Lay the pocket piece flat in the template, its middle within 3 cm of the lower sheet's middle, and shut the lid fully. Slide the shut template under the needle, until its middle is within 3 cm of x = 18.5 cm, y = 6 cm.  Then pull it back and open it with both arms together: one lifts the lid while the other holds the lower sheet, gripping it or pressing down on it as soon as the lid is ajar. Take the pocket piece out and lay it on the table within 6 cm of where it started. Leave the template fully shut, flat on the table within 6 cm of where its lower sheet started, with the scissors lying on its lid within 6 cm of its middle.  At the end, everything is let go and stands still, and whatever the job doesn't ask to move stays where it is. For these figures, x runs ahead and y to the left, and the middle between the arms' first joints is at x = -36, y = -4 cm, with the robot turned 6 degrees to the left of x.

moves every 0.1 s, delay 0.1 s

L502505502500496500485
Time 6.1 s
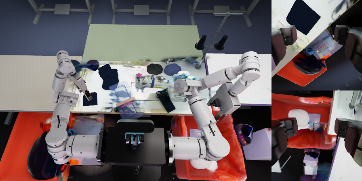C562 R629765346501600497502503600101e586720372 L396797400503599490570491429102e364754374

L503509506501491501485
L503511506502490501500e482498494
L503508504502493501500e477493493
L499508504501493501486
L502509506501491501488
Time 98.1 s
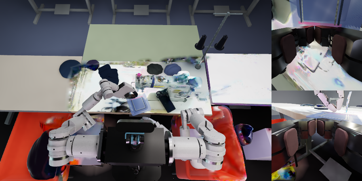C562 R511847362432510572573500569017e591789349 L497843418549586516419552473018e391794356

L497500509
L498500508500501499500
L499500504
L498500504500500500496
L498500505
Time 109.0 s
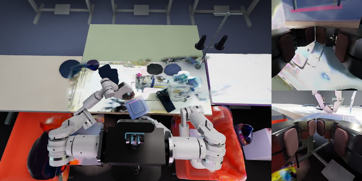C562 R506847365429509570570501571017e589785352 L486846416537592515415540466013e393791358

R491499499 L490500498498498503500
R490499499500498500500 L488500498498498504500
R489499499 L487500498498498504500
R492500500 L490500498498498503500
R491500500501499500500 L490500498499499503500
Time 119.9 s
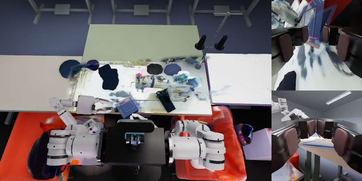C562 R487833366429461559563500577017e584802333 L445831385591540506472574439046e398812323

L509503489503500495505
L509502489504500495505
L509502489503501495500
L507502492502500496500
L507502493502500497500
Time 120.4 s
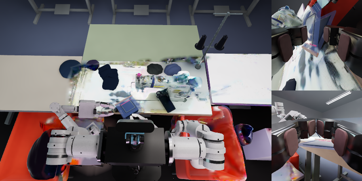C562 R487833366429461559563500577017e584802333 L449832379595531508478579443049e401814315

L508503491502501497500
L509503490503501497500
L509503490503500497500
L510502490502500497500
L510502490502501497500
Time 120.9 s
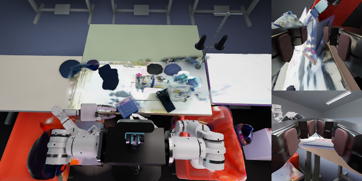C562 R487833366429461559563500577017e584802333 L454833374596525508483583447052e405815309

L506502494
L506502494501500498500
L508502491502501498500
L509503490502501497500e501502485
L510502490502501497500e499503483
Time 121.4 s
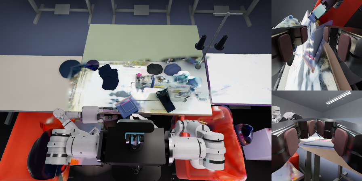C562 R487833366429461559563500577017e584802333 L457834370597521508486586450052e407815304

L510503488502501497500
L509503490502501497500
L505502494
L508501499501501499500
L512501502e497501492
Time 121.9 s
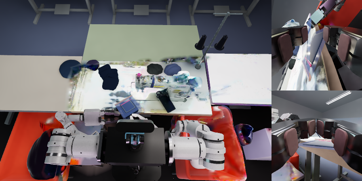C562 R487833366429461559563500577017e584802333 L462835366598516507489588454052e408816299

L514501503501501498500e495502490
L511501500
L509501503
L510500506
L510500506500500500506e494502494
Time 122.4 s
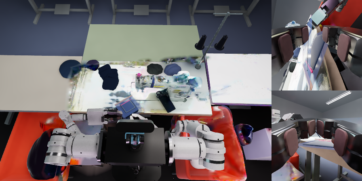C562 R487833366429461559563500577017e584802333 L468836367599515506490588454050e408816296

L509500506e489502491
L508501503
L504500501
L504499502
L505500504e490502495
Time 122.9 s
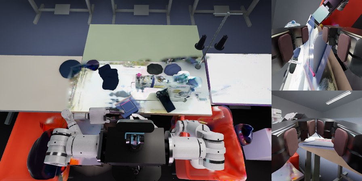C562 R487833366429461559563500577017e584802333 L471836369599515506489588454046e406817295

L506500504500500499505e487502493
L505501501
L504500502
L504500502
L504500502e490501495
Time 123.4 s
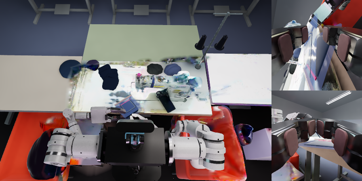C562 R487833366429461559563500577017e584802333 L474836371599514506490588454047e404817293

L503500503e486502494
L502502500
L502501501
hold
L501494501e490501496
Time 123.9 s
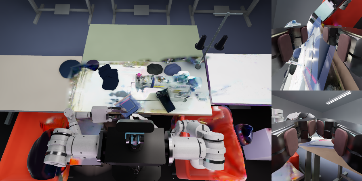C562 R487833366429461559563500577017e584802333 L475836372599514506490589454049e401818292

L501489501e489501496
L500494499
hold
hold
hold
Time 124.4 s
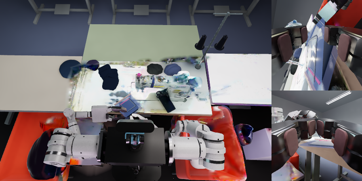C562 R487833366429461559563500577017e584802333 L476833373599514507490588454052e399818291

hold
hold
hold
hold
hold
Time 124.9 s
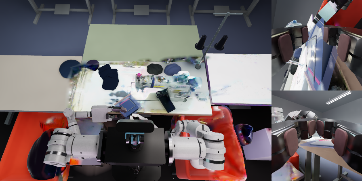C562 R487833366429461559563500577017e584802333 L476833373599514507490588454050e399818291

hold
hold
hold
hold
hold
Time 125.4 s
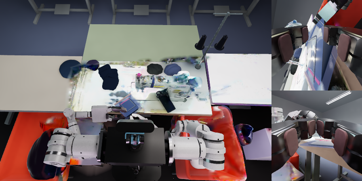C562 R487833366429461559563500577017e584802333 L476833373599514507490588454046e399818291

L500500500500500500505
hold
hold
hold
hold
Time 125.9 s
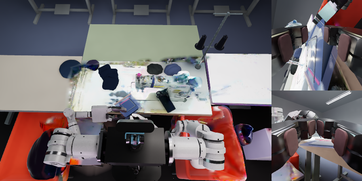C562 R487833366429461559563500577017e584802333 L476833373599514507490588454046e399818291

hold
hold
hold
hold
hold
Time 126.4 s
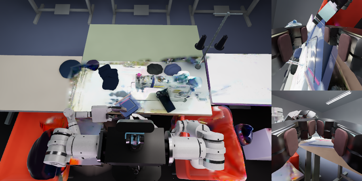C562 R487833366429461559563500577017e584800335 L476833373599514507490588454051e399818291

R503500496495499494500
R507501492490497488500
R508502497489497486500
R508504501490498486500 L500500500500500500505
R507505502490499486500
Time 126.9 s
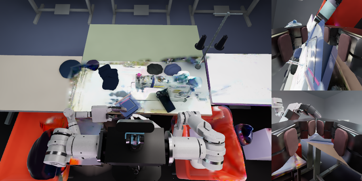C562 R490835365422485561562501579017e586790347 L476833373599514507490588454051e399818291

R508505503489499485500
R500500500500500500500
R500500500500500500500
R497495500501500503500
R499499499 L500500500500500500506
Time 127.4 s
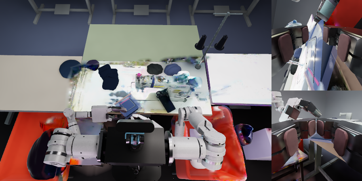C562 R489835364421489561561502579017e587785352 L476833373599514507490588454047e399818291

L500500500500500500505
hold
hold
R503501502498500497500
R506502503496500495500
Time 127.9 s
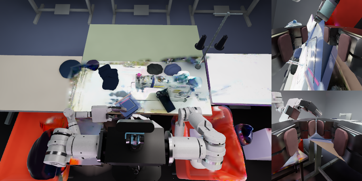C562 R490835364421491561561502579017e587784353 L476833373599514507490588454047e399818291

R507502504496500494500
R507503504497500494500
R508503505497501494500
R508503505496501494500
R509502508497500496500
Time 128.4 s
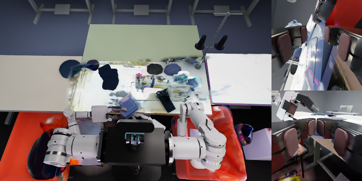C562 R493836366421504561562502579017e589777358 L476833373599514507490588454051e399818291

R510502510
R510503511500500498500
R507502507 L500500500500500500505
R507501507
R509503509499500499500
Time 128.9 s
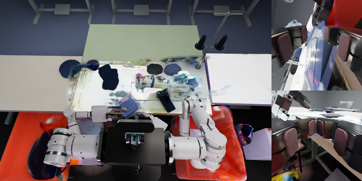C562 R498837371422507562562500578017e592772362 L476833373599514507490588454052e399818291

R509503511
R509502510
R506501506
R505502506499500499500 L500500500500500500505
R506502507
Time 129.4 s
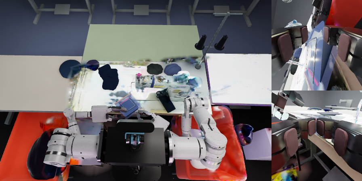C562 R502839375422509562562501579017e595769363 L476833373599514507490588454051e399818291

R507501507
R506502506
R506502506499500499500
R505501506
R504500504 L500500500500500500505
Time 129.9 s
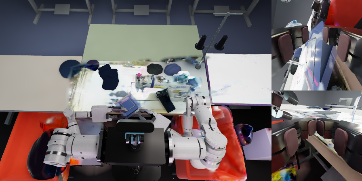C562 R505839378422511561562501579017e597767365 L476833373599514507490588454048e399818291

R503501503
R503501504
R504501504
R504501503500500499500
R503501503 L500500499500500500505
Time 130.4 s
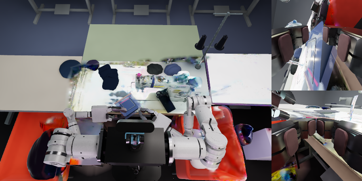C562 R507840379422511561562501579017e598766365 L476833373599514507490588454045e399818291

R502500503 L500500500500500500506
R502500502
R502501502
R502501502
R502500502
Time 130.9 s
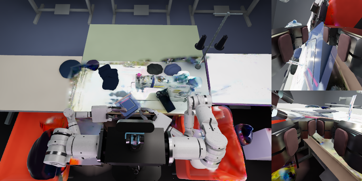C562 R508840380422512561562501578017e599764366 L476833372599514507490588454046e399818291

R502500502 L500500500500500500505
R502501502 L500500500500500500506
R502501502499500499500
R502500502
R502500502
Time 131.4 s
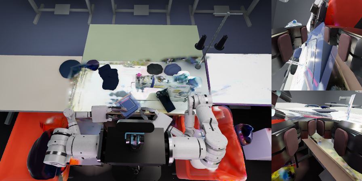C562 R509840382422513561562501579017e599763366 L476833372599514507490588454050e399818291

R502501501
R502500501
R501500502 L500500500500500500506
hold
hold
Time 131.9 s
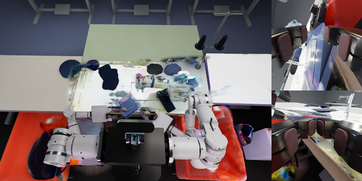C562 R510841382422513561562501579017e600763367 L476833372599514507490588454052e399818291

hold
hold
hold
hold
hold
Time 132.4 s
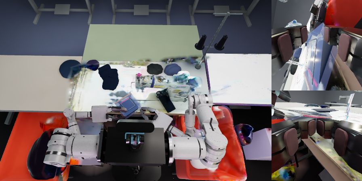C562 R510841382422513561562501579017e600763367 L476833372599514507490588454052e399818291

hold
hold
hold
L500500500500500500505
hold
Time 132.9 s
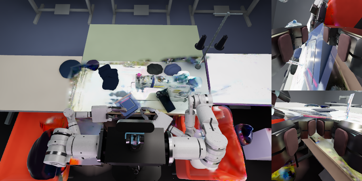C562 R510841382422513561562501579017e600763367 L476833372599514507490588454051e399818291

hold
hold
hold
hold
L500500499500500500506
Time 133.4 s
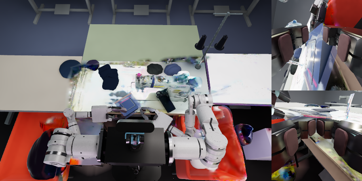C562 R510841382422513561562501579017e600763367 L476833372599514507490588454047e399818291

hold
hold
hold
hold
hold
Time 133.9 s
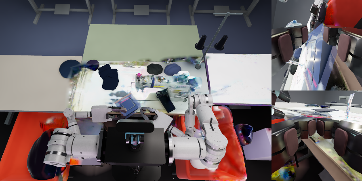C562 R510841382422513561562501579017e600763367 L476833372599514507490588454046e399818291

hold
hold
hold
hold
hold
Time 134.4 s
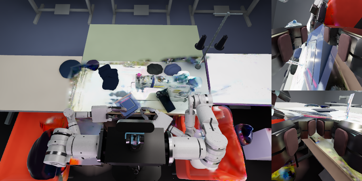C562 R510841382422513561562501579017e600763367 L476833372599514507490588454047e399818291

hold
hold
hold
hold
hold
